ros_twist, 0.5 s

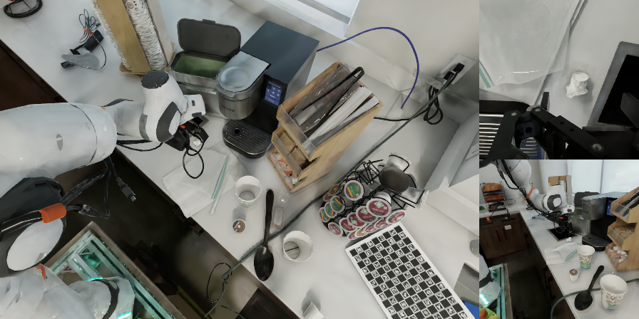R 573 162 377, 18 0 -98, -13 99 -3, 84. Camera 298 -288 1166, 35 28 -89, 63 -77 0

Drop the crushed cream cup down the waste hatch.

twist: {linear: {x: 0.021, y: -0.001, z: -0.087}, angular: {x: 0.00, y: 0.00, z: 0.00}}
gripper: {position: 0.084}
